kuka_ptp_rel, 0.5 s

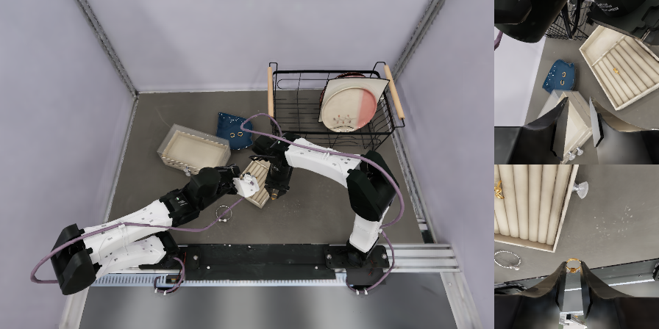R joints 47 104 78 -63 3 67, 199 -49 86, 3 -1 -100, -33 -94 0, 20. L joints -54 54 31 1 -9 44, 236 77 184, 67 -64 -38, -67 -29 -68, 30. Camera -160 18 946, 48 3 -88, 0 -100 -3

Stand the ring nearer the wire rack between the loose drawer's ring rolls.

R: PTP_REL {A1 0.00, A2 -0.08, A3 0.18, A4 -0.03, A5 0.00, A6 -0.02}
R: GRIP(13.5)
L: PTP_REL {A1 -13.89, A2 5.44, A3 -8.56, A4 16.69, A5 -9.73, A6 7.63}
L: GRIP(25.3)
